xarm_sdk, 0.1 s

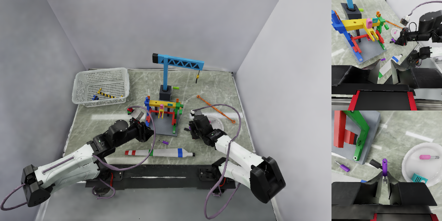R 225 -184 61, 60 21 -77, 29 -96 -4, 14. L 176 55 201, 58 -74 -34, -62 -67 40, 35. Camera -150 -2 952, 50 -2 -86, 0 -100 2
right.set_servo_cartesian([225.0, -184.5, 60.8, -177.2, -39.5, 15.3])
right.set_gripper_position(137)
left.set_servo_cartesian([176.1, 55.0, 201.3, 130.2, -58.2, 2.7])
left.set_gripper_position(342)

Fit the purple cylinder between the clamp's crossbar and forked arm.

right.set_servo_cartesian([212.0, -167.6, 88.8, -176.4, -50.4, 25.2])
right.set_gripper_position(0)
left.set_servo_cartesian([175.9, 44.9, 206.9, 126.7, -47.1, 7.9])
left.set_gripper_position(344)
